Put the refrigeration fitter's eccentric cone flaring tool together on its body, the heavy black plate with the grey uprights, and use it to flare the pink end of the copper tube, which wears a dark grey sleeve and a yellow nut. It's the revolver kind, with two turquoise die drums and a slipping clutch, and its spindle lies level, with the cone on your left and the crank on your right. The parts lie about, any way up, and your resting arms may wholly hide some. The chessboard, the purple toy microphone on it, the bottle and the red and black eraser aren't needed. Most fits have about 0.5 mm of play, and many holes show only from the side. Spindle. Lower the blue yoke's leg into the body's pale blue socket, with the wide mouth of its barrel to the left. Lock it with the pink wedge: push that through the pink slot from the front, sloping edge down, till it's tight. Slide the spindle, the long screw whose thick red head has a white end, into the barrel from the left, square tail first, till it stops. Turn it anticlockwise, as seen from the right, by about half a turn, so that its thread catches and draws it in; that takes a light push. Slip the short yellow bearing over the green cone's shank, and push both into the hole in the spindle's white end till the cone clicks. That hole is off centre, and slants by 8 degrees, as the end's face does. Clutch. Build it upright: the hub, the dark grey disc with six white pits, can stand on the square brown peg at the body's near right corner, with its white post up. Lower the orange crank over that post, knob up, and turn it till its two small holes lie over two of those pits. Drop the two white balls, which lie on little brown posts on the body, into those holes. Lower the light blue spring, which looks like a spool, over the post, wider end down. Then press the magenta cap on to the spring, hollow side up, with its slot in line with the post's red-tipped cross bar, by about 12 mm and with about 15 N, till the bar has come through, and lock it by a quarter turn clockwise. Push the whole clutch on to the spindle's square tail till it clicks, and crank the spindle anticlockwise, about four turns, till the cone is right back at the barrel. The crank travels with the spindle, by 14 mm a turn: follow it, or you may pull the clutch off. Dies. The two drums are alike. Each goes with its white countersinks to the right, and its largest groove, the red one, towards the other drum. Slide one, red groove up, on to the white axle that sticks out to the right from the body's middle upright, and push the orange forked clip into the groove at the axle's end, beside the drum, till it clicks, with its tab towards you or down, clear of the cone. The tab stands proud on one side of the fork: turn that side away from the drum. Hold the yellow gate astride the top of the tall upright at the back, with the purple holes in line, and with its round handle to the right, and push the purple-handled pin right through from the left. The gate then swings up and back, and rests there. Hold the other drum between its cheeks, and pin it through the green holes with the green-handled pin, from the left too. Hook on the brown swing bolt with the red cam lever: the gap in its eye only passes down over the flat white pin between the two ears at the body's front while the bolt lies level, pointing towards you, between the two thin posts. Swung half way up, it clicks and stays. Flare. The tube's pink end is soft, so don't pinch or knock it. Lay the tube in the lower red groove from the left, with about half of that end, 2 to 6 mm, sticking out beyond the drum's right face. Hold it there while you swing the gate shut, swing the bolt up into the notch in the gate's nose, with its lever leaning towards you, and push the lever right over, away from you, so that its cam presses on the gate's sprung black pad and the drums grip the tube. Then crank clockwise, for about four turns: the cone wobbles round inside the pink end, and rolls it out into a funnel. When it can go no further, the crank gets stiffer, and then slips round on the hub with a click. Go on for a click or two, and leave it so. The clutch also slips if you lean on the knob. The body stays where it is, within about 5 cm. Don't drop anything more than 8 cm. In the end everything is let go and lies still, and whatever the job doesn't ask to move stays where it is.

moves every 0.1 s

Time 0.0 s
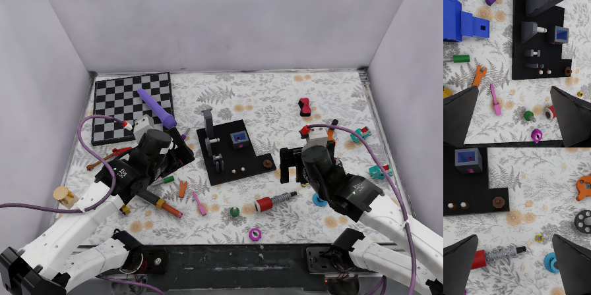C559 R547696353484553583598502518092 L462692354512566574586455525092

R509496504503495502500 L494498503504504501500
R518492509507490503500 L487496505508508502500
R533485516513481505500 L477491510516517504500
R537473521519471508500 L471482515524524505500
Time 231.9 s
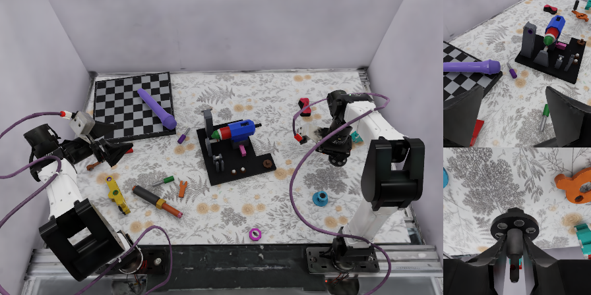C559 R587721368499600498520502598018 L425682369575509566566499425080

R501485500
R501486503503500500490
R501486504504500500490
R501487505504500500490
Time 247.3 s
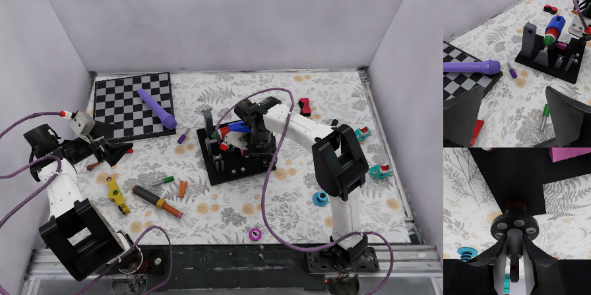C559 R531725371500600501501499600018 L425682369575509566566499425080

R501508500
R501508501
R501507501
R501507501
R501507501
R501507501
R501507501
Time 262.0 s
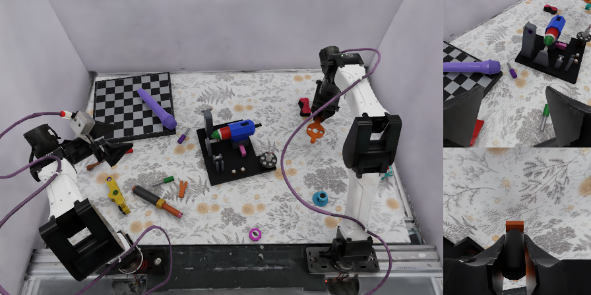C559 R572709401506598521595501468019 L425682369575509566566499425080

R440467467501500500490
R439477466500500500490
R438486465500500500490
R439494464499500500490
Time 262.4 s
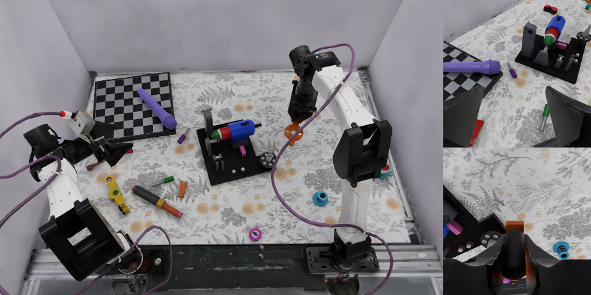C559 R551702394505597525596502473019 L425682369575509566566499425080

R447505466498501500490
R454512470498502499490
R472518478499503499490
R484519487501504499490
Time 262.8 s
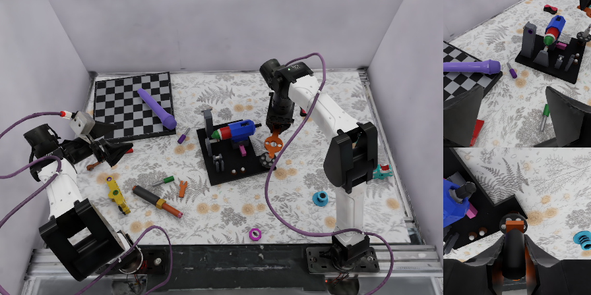C559 R536707386505597522597500476019 L425682369575509566566499425080

R495521494502504500490
R499520497502503501490
R500511499503503501490
R501503500503503501490
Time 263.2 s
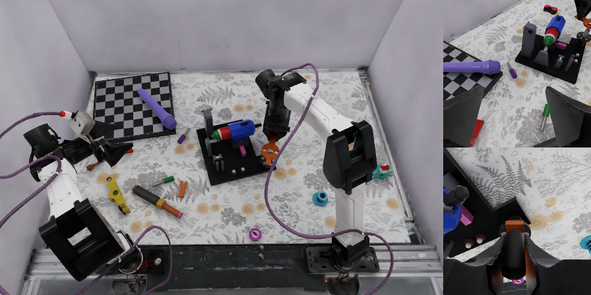C559 R536714385506597521597499475019 L425682369575509566566499425080

R500496500503502501490
R502496498502502501490
R502496496
R503496495
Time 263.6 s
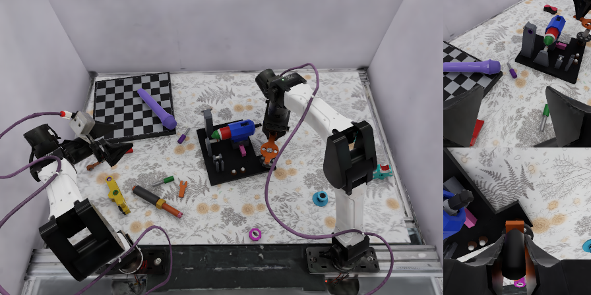C559 R535714385505597523597501475019 L425682369575509566566499425080

R502496495
R502498497
hold
R501503499
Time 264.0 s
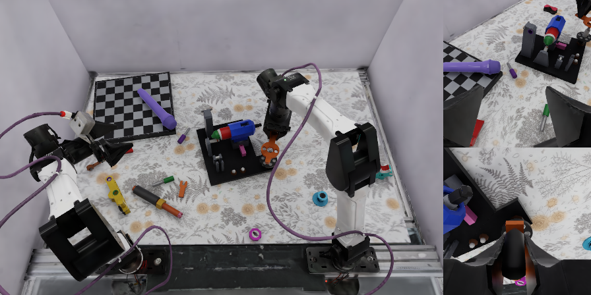C559 R536712385505597524596501473019 L425682369575509566566499425080

R501503499
R500502499
R500502499
hold
R501503500
R501504500
R501505501
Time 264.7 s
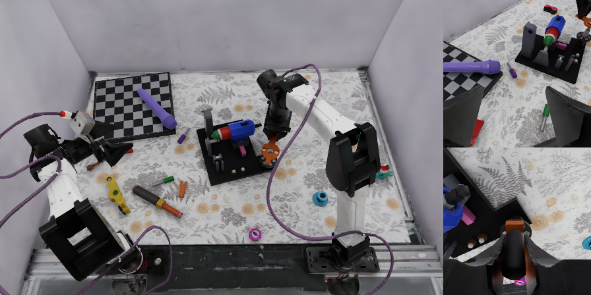C559 R536713384506597523596501473020 L425682369575509566566499425080

R500505502
R499506502
R498508501
R498513501
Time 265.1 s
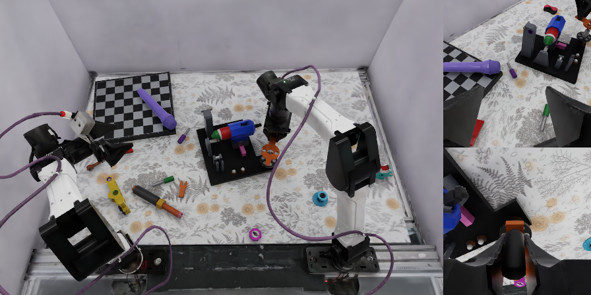C559 R536714384506597523596501473020 L425682369575509566566499425080

R499516502
R499518503
R498519504
R498514504
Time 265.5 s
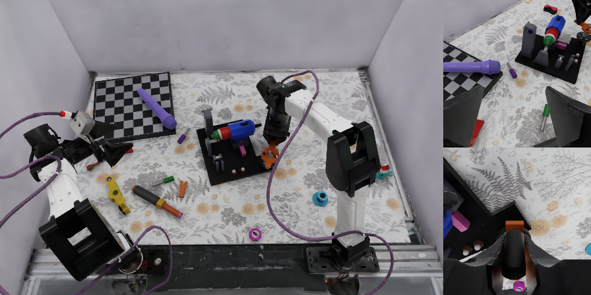C559 R536719384506597523596500473020 L425682369575509566566499425080

R498514504
R498516504
R498519503
R498519504
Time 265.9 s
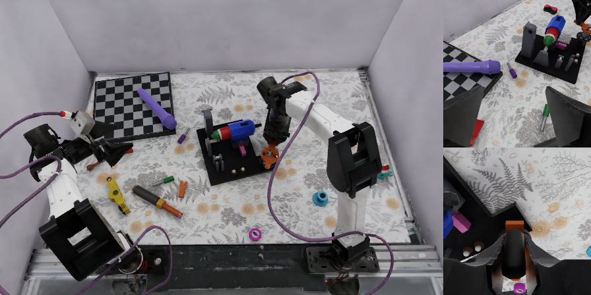C559 R536719384505597524596502473020 L425682369575509566566499425080

R498522504
R499525504
R499527504
R499526503
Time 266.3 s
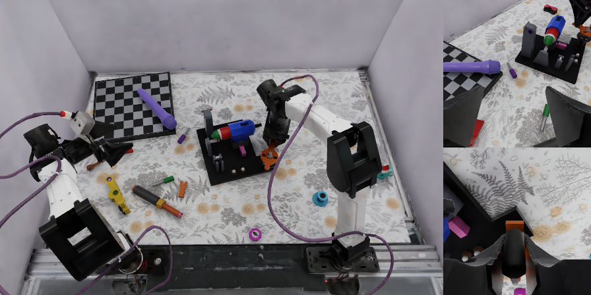C559 R536722384505597525596502473020 L425682369575509566566499425080

R499519502
R499515502
R500513501
R500513500
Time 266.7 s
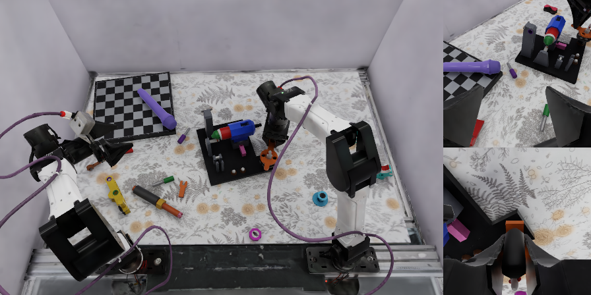C559 R536723385505596526596503473020 L425682369575509566566499425080

R500512500498500498490
R500512500497500498490
R500511500
R500507500
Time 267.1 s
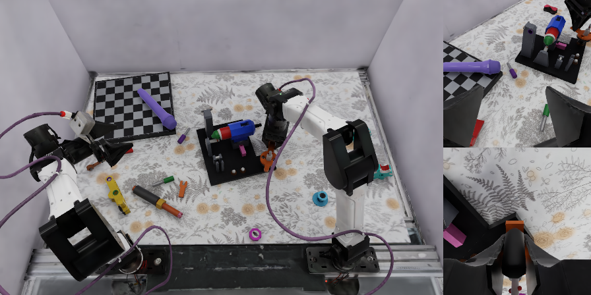C559 R536726385506597524596501473020 L425682369575509566566499425080

hold
hold
hold
R500500499499500500522
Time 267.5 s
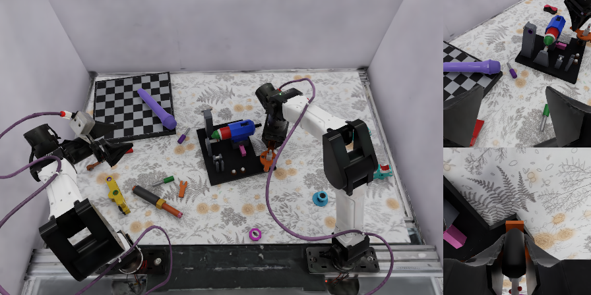C559 R536726385506597524596501473020 L425682369575509566566499425080

R500500499500500500522
R500499500500500500519
R499497501
R500496501
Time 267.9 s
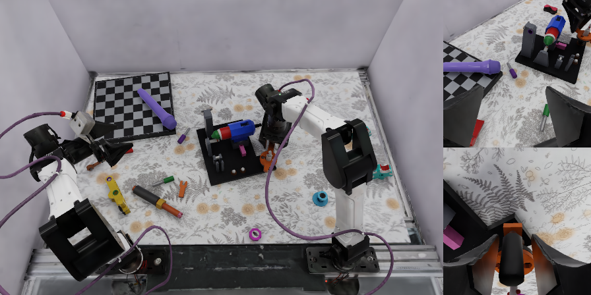C559 R536727384507597523596500473040 L425682369575509566566499425080

R499496502
R499496502
R498486499
R497476497
R496465494
R495457492
R496464491
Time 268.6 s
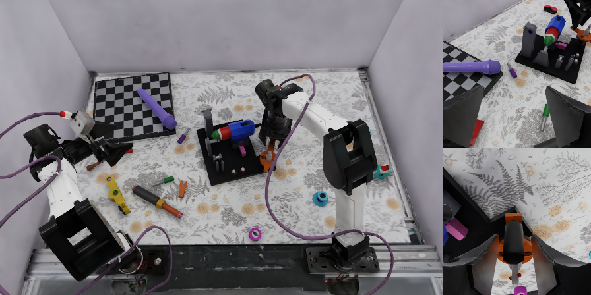C559 R536721384507597522596499472040 L425682369575509566566499425080

R497473492
R499483493
R499489496
R498489498
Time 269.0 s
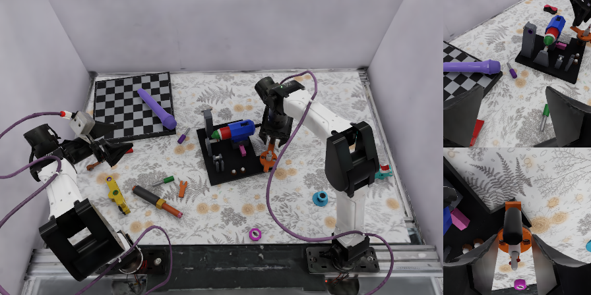C559 R536718382507597521596499472040 L425682369575509566566499425080

R498489499
R498489500503499501500
R498490500503500501500
R499493501
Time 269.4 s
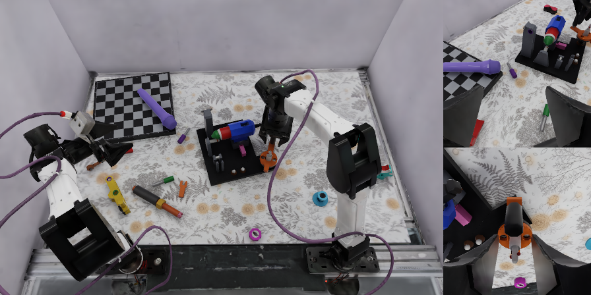C559 R535716382506597524596500473040 L425682369575509566566499425080

R499498501
R500502501
R500504500
R500504500
R500504500
R500503500
R500504500
R500503500
R500503500
R500503500
R498496498499494499500
R495488496498489499500
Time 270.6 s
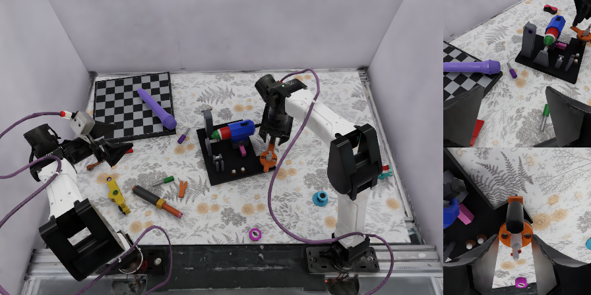C559 R535714382506597525596501473040 L425682369575509566566499425080

R490478493497478497500
R486472489495469496500
R484475484493462495494
R484481479490458494494
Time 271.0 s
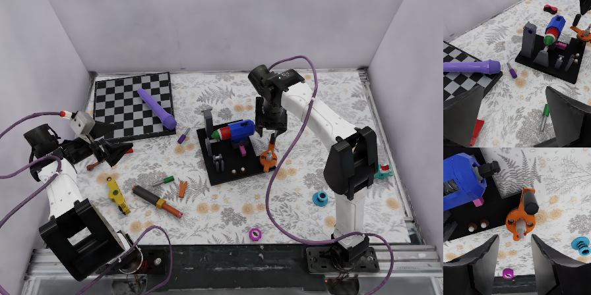C559 R530705383502596528600500493039 L425682369575509566566499425080

R485489477489456493493
R485492477488455493500
R485498477489455493495
R484501478489455493500
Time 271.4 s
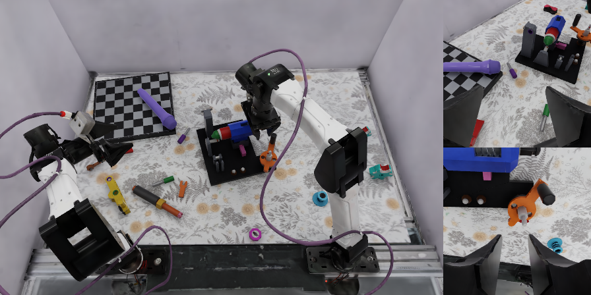C559 R524699378499598522593493536031 L425682369575509566566499425080

R484508479489455493495
R483512481490455494500
R483519482490455495500
R483522483490454495500
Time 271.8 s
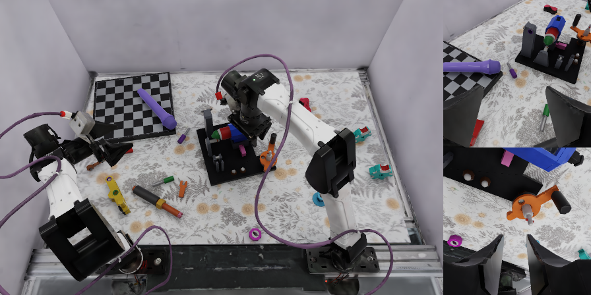C559 R519701373498599516571490570028 L425682369575509566566499425080

R482529484490454496500
R482537484490454495500
R481546484490455495500
R480551485490455496500
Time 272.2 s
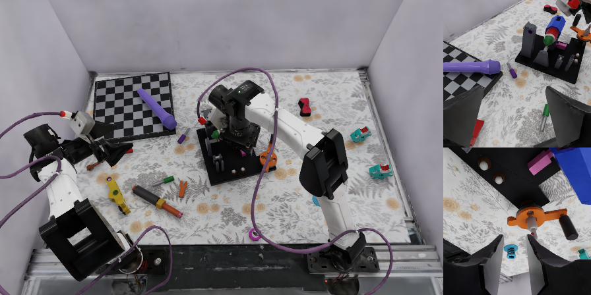C559 R514709369500600508537492593028 L425682369575509566566499425080

R481553489491460497500
R483552491492466498500
R487548495494476500500
R491545496495484501500
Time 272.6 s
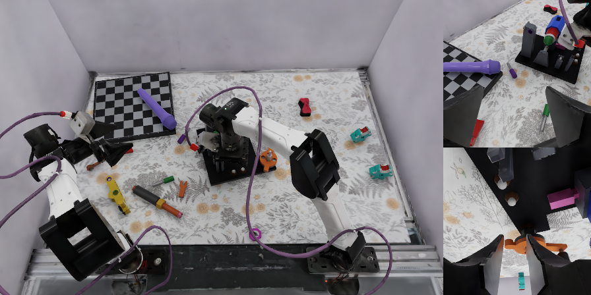C559 R510722366503600504508496600028 L425682369575509566566499425080

R494533497495490502500
R495522497496494503500
R496515496496495503500
R498512495495496502500
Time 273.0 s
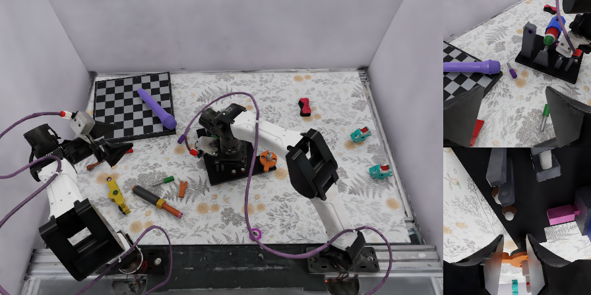C559 R509726367501600505504495600028 L425682369575509566566499425080

R499511493495496501500
R499509493495497501500
R500509493495498501500
R501507495496499500500
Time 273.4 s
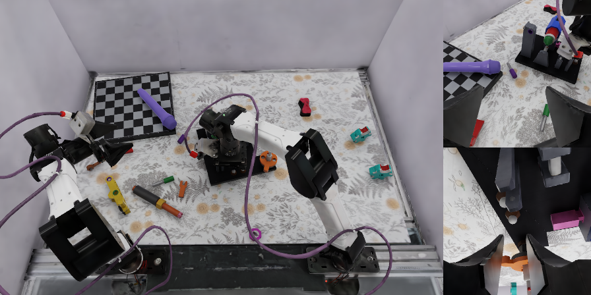C559 R509727366500600503502497600028 L425682369575509566566499425080

R501505497
R501503499
R502502500
hold
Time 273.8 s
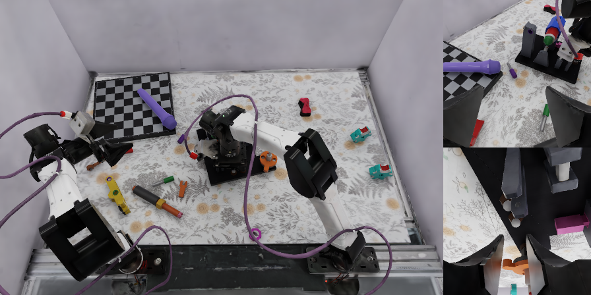C559 R509729365500600500501500600028 L425682369575509566566499425080

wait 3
R500504501
R500508501
R500511501
R500511502
R499510502
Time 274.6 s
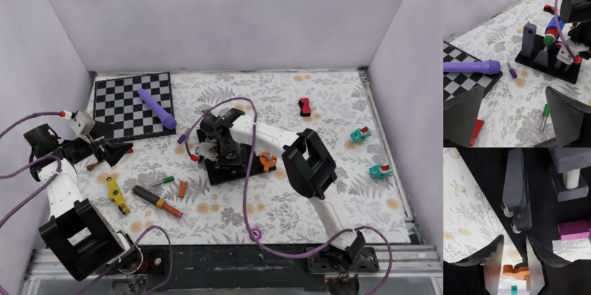C559 R509731365501600499501501600028 L425682369575509566566499425080

R498509503
R498509503
R499508503
R499506502
